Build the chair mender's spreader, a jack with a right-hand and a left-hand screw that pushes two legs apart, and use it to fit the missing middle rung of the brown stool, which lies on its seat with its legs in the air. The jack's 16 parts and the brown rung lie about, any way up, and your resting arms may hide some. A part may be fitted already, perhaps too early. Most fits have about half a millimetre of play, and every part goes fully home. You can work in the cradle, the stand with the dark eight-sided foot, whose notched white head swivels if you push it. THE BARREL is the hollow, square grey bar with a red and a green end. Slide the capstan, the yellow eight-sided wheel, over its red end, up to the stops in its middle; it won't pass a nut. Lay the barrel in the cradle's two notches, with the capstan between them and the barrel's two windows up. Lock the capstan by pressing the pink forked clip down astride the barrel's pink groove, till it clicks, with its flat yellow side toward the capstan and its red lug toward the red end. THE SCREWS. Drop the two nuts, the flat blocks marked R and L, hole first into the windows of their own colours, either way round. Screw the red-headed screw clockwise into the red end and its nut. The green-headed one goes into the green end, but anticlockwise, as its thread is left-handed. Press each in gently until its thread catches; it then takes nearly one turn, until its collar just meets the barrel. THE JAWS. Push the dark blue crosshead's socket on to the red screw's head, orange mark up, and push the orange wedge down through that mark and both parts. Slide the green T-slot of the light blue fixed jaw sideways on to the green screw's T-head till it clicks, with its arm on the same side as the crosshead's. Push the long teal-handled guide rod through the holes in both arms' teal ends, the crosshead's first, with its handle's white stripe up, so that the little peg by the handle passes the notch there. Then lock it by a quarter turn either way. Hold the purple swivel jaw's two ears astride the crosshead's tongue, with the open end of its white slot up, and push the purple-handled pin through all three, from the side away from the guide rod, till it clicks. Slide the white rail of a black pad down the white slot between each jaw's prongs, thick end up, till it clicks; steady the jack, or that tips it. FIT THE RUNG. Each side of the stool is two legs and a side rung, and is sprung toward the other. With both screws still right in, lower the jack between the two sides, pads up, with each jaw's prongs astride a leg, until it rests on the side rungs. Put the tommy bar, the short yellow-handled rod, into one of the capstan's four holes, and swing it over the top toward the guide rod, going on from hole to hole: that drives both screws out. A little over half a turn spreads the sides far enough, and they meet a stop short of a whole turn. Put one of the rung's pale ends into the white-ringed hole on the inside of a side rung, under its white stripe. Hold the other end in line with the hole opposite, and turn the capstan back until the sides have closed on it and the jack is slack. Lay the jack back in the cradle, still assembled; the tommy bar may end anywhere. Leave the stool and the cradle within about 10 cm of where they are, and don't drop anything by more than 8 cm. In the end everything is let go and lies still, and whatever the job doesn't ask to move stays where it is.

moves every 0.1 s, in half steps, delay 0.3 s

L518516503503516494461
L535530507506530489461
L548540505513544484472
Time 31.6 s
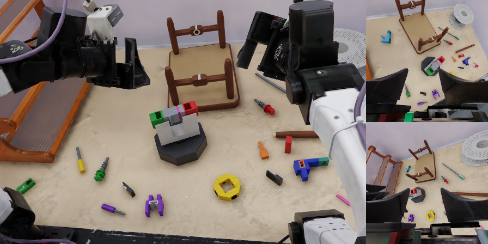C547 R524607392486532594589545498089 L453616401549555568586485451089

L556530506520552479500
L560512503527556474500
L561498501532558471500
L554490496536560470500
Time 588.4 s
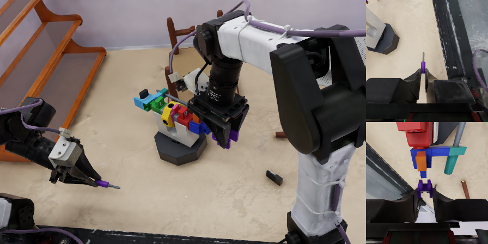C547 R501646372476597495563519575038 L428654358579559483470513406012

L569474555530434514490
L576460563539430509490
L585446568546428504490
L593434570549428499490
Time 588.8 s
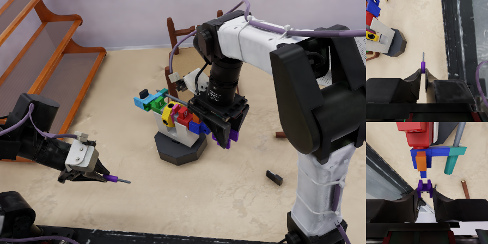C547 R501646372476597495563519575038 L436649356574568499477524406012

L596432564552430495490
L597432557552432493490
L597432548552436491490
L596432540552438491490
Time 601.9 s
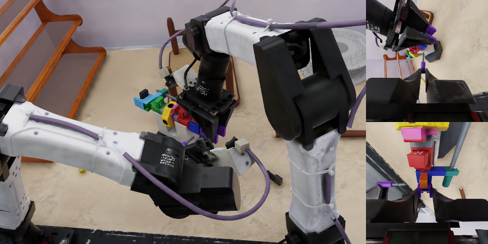C547 R494647377473596492560523576038 L479636362516543589530584455012

L509528516499500514490
L508526512498500512490
L507522507498500510490
L508520503497500506490
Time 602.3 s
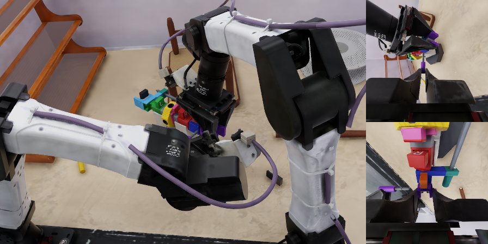C547 R494647377473596492560523576038 L481635364514543589530584455012

L508520501
L508522501
L508520501
L508518501
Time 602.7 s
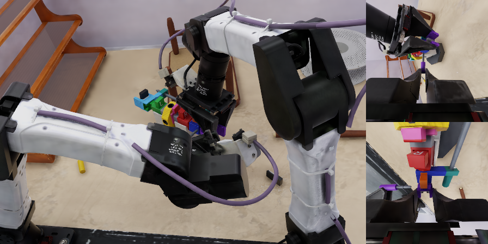C547 R494647377473596492560523576038 L481635365513543589527585455012

L506514503
L502506500
hold
hold
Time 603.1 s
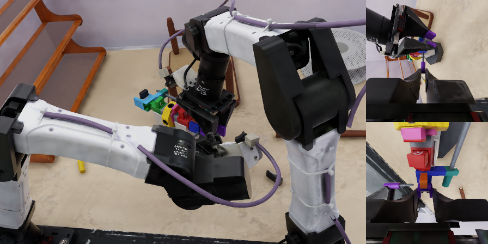C547 R494647377473596492560523576038 L482638365512544589525585454012

hold
L502500500
L504500503
L504502503500502498490
L503502505
L503504505500504498490
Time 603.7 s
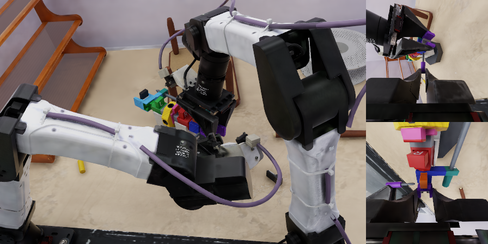C547 R494647377473596492561523576038 L482638365512544589526585454012

L499506506
L497508506502504500490
L493506507
L491504504
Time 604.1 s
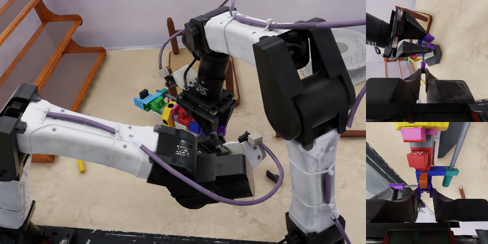C547 R494647377473596492561523576038 L484638366514544589527585454012

L491498504
L489498504
L489498504
L489498504
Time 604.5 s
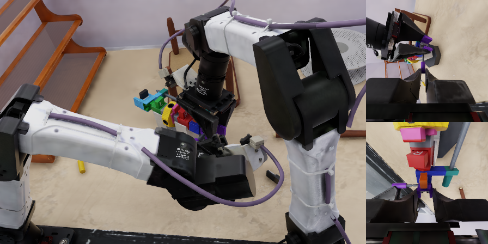C547 R495647377474596492561523576038 L485640366515544589525585454012

L489496504
L493490503
L496486501
L498488500
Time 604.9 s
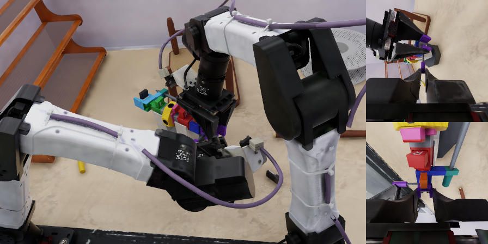C547 R495647377474596492561522576038 L484641366515544589525585454012

L498494500
hold
hold
hold
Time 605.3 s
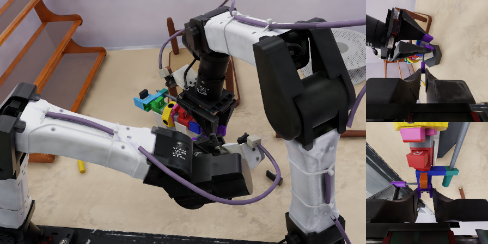C547 R495647377474596492561522576038 L484640366516544589526585454012

L500502500
L502502502
L503502505
L503504507
L505504507
L506506509
L507506507
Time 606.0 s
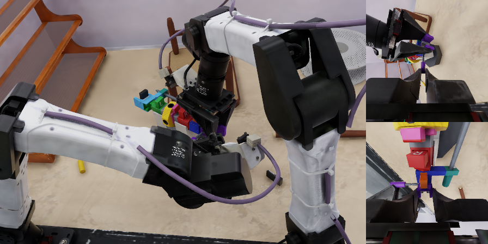C547 R495647377474596492561522576038 L484639367516544589526585454012

L507506507
L505506505
L505508505
L505508505
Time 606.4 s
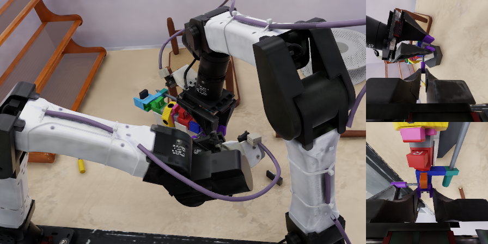C547 R495647377474596492561522576038 L484639367516544589526585454012

L505508505
L505506505
L505506505
L504506503
